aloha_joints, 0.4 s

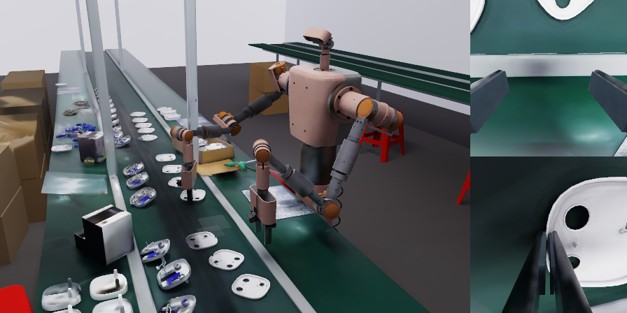R joints 157 -101 -120 -34 24 99 51, 571 -108 4, 0 0 -100, -43 -90 1, 2. L joints -114 -86 104 -110 -12 133 -18, 448 410 77, -2 1 -100, -2 -100 -1, 78. Camera 991 1612 843, -32 -88 -34, -94 34 0
[-1.993, -1.496, 1.809, -1.911, -0.214, 2.320, -0.319, 1.00, 2.748, -1.762, -2.095, -0.587, 0.411, 1.724, 0.897, 0.03]

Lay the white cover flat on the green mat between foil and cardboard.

[-1.990, -1.494, 1.807, -1.914, -0.214, 2.320, -0.317, 1.00, 2.769, -1.755, -2.081, -0.637, 0.416, 1.786, 0.912, 0.00]
